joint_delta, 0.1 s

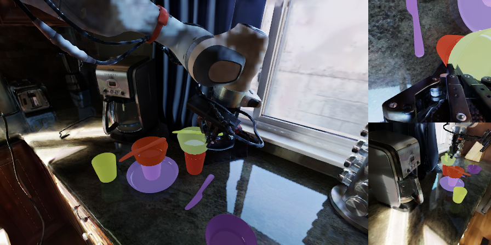R joints -3 23 -17 -95 23 112 -31, 630 -145 151, 1 26 -97, -1 97 26, 2. Camera 204 -396 487, 68 57 -47, 64 -77 0

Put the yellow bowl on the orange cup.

R502513499511495498515498
